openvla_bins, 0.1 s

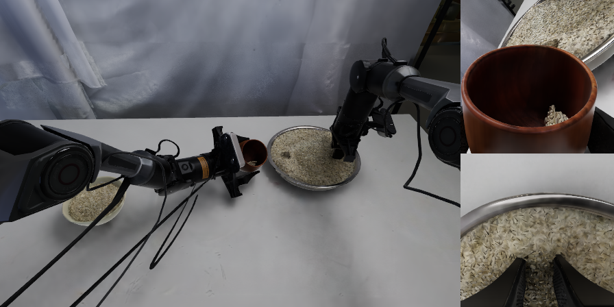R 272 -5 672, 2 64 77, -16 76 -63, 20. L 47 7 646, 78 -16 60, 28 95 -12, 75. Camera 495, -2 -74 -67

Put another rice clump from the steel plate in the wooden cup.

119 119 116 132 120 123 35 128 128 128 128 128 128 153
